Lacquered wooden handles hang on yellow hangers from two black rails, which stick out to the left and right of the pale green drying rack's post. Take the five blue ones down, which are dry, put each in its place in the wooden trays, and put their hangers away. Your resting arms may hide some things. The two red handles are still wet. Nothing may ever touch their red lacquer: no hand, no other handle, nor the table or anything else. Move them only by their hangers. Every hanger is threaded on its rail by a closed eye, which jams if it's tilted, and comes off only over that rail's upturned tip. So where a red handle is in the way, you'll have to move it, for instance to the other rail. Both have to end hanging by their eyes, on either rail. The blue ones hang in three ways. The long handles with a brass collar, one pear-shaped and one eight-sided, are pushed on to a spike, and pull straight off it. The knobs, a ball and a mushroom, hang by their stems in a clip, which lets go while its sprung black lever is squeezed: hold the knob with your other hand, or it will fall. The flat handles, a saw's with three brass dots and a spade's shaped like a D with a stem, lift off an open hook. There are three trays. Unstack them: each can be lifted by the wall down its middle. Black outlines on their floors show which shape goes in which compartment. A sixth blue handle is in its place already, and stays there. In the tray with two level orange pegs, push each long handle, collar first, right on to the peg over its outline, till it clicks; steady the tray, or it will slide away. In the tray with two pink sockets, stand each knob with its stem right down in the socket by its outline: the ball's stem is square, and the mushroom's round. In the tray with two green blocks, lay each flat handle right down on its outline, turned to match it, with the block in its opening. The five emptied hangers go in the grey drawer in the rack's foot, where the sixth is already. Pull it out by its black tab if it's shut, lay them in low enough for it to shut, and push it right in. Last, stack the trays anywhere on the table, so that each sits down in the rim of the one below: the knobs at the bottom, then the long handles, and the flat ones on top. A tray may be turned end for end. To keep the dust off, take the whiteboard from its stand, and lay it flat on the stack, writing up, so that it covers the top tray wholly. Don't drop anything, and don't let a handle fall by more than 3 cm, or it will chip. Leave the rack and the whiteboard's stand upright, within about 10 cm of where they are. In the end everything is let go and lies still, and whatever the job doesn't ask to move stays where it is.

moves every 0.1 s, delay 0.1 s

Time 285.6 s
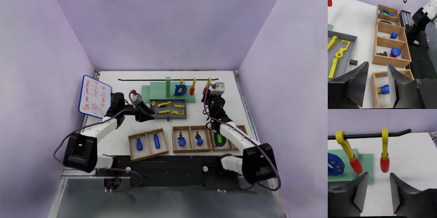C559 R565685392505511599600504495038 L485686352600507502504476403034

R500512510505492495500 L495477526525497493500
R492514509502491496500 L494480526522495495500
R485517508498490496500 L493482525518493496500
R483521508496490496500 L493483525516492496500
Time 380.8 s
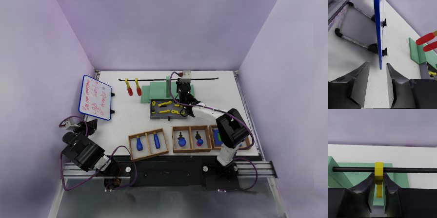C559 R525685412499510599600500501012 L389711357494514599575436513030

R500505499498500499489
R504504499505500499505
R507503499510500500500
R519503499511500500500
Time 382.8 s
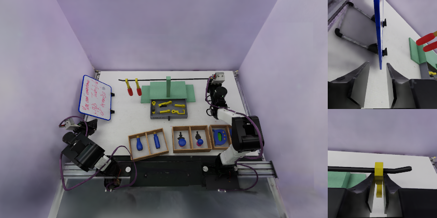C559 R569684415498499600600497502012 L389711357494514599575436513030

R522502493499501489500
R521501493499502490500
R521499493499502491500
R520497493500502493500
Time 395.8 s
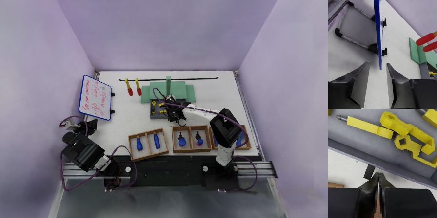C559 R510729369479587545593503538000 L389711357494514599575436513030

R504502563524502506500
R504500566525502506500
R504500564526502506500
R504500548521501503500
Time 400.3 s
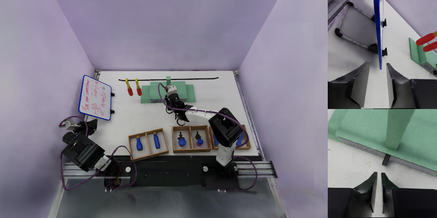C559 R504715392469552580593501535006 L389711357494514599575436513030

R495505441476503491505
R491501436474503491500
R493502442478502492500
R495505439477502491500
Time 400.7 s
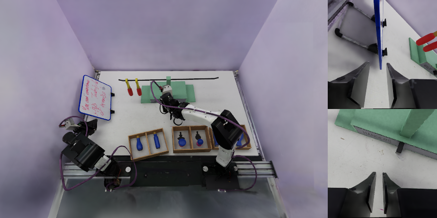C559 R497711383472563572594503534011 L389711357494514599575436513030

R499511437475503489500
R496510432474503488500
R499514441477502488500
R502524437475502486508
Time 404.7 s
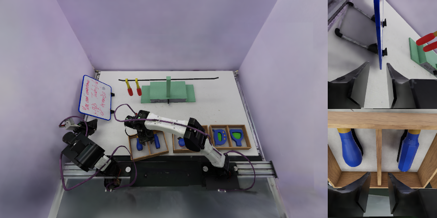C559 R474721323500600506597499524030 L389711357494514599575436513030

R497497502
R497497502
R497497502
R497497502
R497498502
R498498501
hold
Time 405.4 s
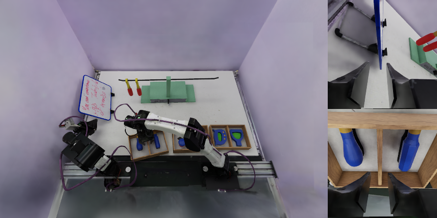C559 R474720324499600507597499524030 L389711357494514599575436513030

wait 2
R500506501
R500512501
R500518501
R501524501
R501526501
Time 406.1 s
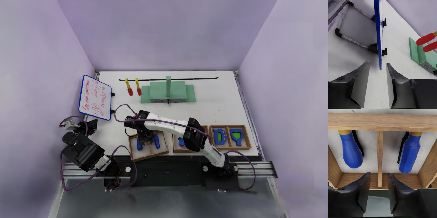C559 R474722324499600507597499524030 L389711357494514599575436513030

R499526502501499501500
R498519502
R498512502
R498507502
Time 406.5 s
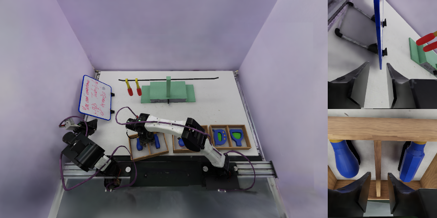C559 R474728323499600507597499525030 L389711357494514599575436513030

R500506501
R501506501
R502506500
R502505500500500499471
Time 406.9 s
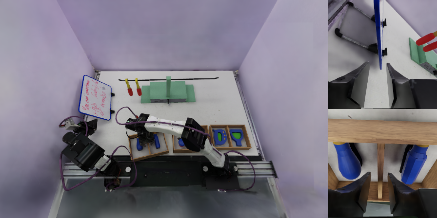C559 R473728324498600507597500525030 L389711357494514599575436513030

R501503501500500499471
R500501501500500500480
R500501501500500500493
R500501501500500500493
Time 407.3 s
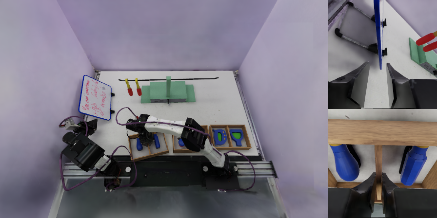C559 R474729324499600507597499525008 L389711357494514599575436513030

R500501501500500500493
R500495501
R500488501
R500474501
R500460501
R499447501
R502443500
R512445498
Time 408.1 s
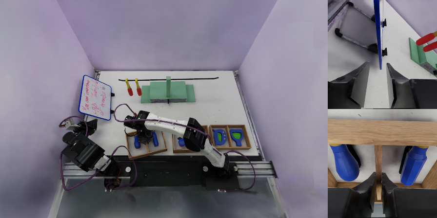C559 R471719325495600508597503526008 L389711357494514599575436513030

R521450497498501495493
R538467498498503494493
R550480501498504494493
R553488502498505495493
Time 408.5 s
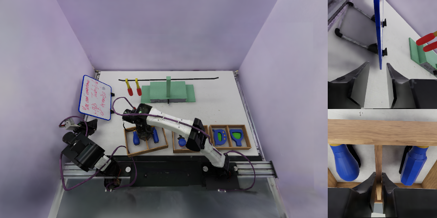C559 R473707325494599509597503525008 L389711357494514599575436513030

R550481505500505500493
R541477507503504505493
R537481507503504506493
R539485507503504505493
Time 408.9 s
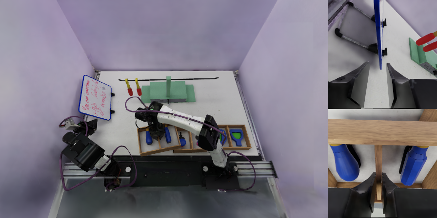C559 R492707325503600505598496520008 L389711357494514599575436513030

R539489508502504505493
R537491508502503504493
R539490507502503504493
R539490507502503504493
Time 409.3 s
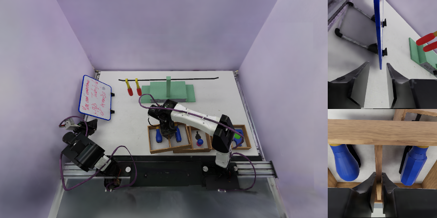C559 R504706327503600505599496515008 L389711357494514599575436513030

R538491506502503504493
R540491506502503503493
R540492506502503503493
R538494505501503502493
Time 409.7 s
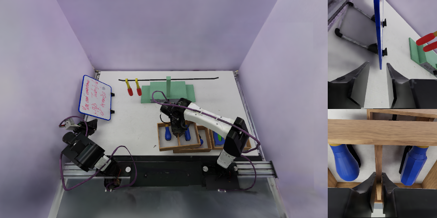C559 R517705329502600506599497511008 L389711357494514599575436513030

R537495504501503502493
R533496504
R528497502500501502493
R523497502
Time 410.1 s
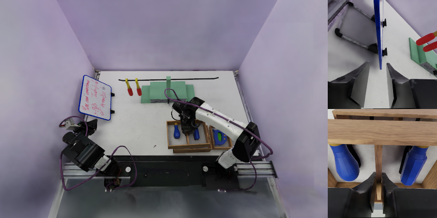C559 R531705331502600507600498505008 L389711357494514599575436513030

R515497502
R509501500500500502493
R504504499
R502506499
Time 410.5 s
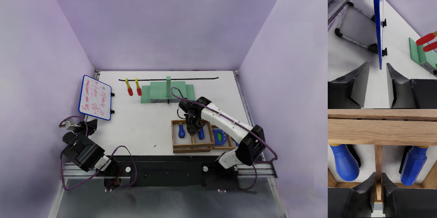C559 R537705332502600507600497505008 L389711357494514599575436513030

R501505500
R500504502501500503493
R500504502501500503493
R500503501501500503493
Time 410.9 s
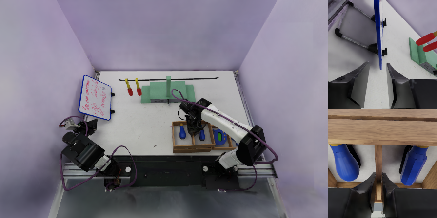C559 R538709332503600507600497505008 L389711357494514599575436513030

R499501501501501503493
R498498501501501503493
R497496501501501503493
R498496500
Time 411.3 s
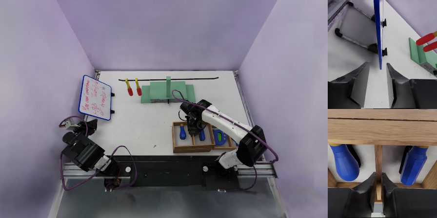C559 R539710332502600507600497505008 L389711357494514599575436513030

R498496500
R498496499
R498498499
R498499499
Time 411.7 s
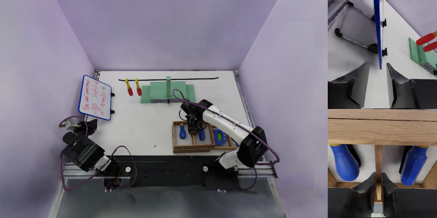C559 R539709332501600508600499505008 L389711357494514599575436513030

hold
hold
hold
hold
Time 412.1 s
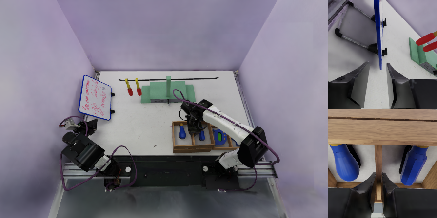C559 R538709332500600508600500505008 L389711357494514599575436513030

R500502500
R500505500501500502493
R500507499
R500506499
R500504500
R499503501
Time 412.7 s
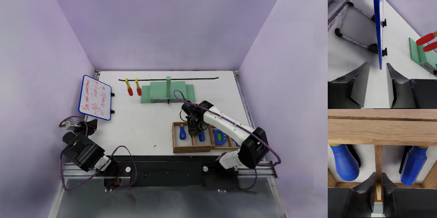C559 R538710331499600508600501504008 L389711357494514599575436513030

R499503501
R500502501
R500502500
hold
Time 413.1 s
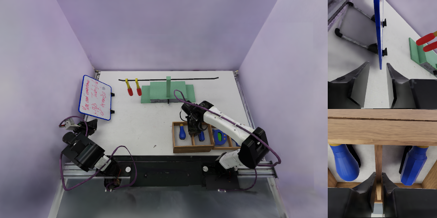C559 R538711332498600508600501504008 L389711357494514599575436513030

hold
hold
hold
hold
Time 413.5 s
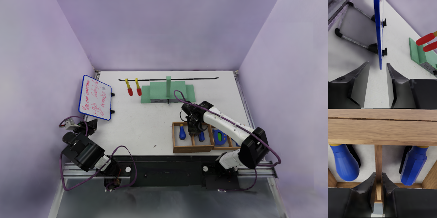C559 R538711332498600508600501504008 L389711357494514599575436513030

R501503500499501499493
R501506500497501498493
R501507500497501498493
R501509499496500497493
R501512499495500496493
R501512499495500495493
R501510499496500496493
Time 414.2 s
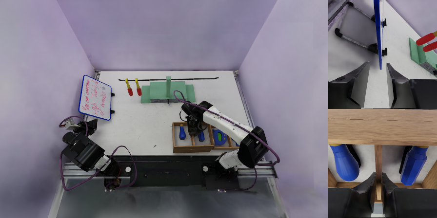C559 R538712332499600507600500504008 L389711357494514599575436513030

R501507499497500497493
R501506499498500497493
R501506499498500497493
R501506499498500497493
R501506499498500497493
R502506500498500497493
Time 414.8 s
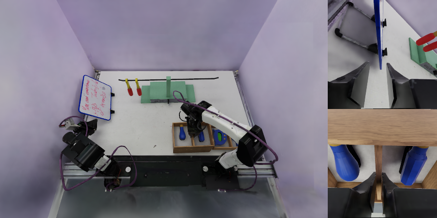C559 R538713332500600506600500504008 L389711357494514599575436513030

R502505500
R502505500
R502505500
R502505500
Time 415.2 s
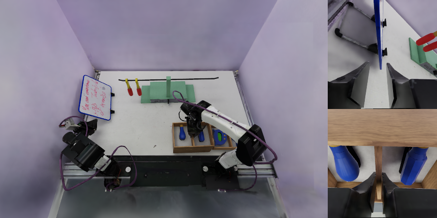C559 R538713332501600505600499504008 L389711357494514599575436513030

R502505500
R501505500
R502505500499500498519
R502505500499500498519
R502505500499500498518
hold
R501497500
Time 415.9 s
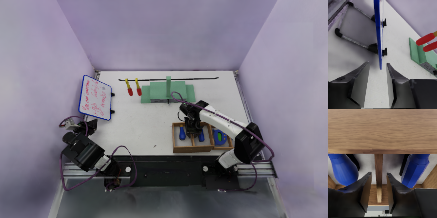C559 R538715332503600502600497504026 L389711357494514599575436513030

R502497500
R501497500
R501480500
R501463499
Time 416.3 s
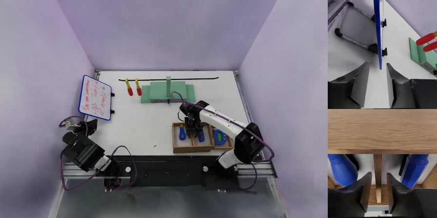C559 R539715332503600503600497504026 L389711357494514599575436513030

R507446500
R515435500
R532453496
R547474493496499497500
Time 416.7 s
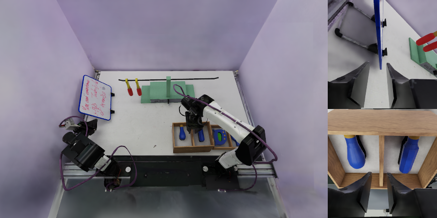C559 R538701334499600508600501503026 L389711357494514599575436513030

R555492491495498496500
R541498491495496497500
R538500493496495498500
R539501495497494499500
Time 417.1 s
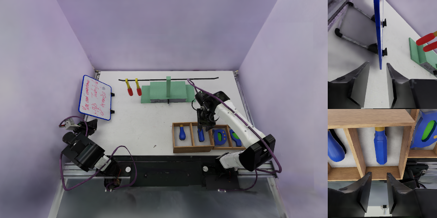C559 R552697334501600507600499499026 L389711357494514599575436513030

R546501497497495499500
R535500497497495500500
R533499497497493500500
R534501497497492500500
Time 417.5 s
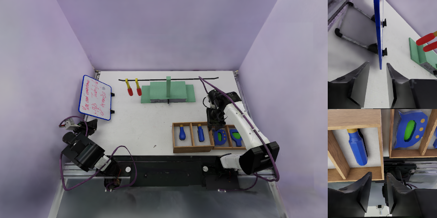C559 R565697335503600507600497497026 L389711357494514599575436513030

R542502497497494500500
R532500496497495501500
R531500497498493502500
R533501499498492502500
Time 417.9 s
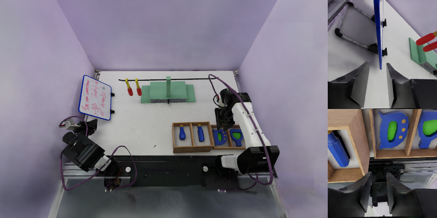C559 R576697335504600505600496497026 L389711357494514599575436513030

R540501500498494502500
R530501500498494502500
R526509502499493503500
R527516505500493503500
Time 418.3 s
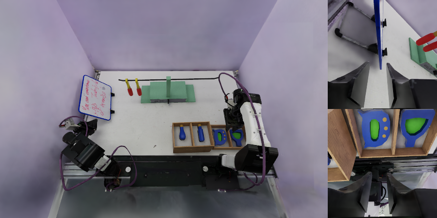C559 R588697334505600504600495497026 L389711357494514599575436513030

R533522507501494504500
R526533508501496504500
R514538510503495504500
R504540510504495504500
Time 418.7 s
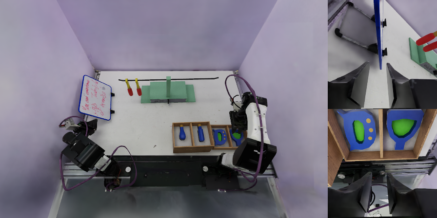C559 R597702333505600502600495497026 L389711357494514599575436513030

R501534512505496504500
R501521514506497503500
R501517513506498503500
R500516511505498503500
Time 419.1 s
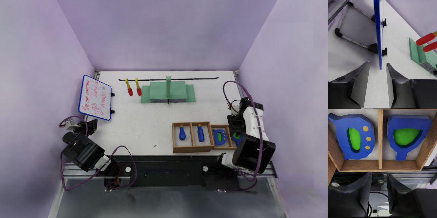C559 R598713333503600502600497500026 L389711357494514599575436513030

R499518508503499504500
R498516507503499504500
R498514508503499503500
R498513507503498503500
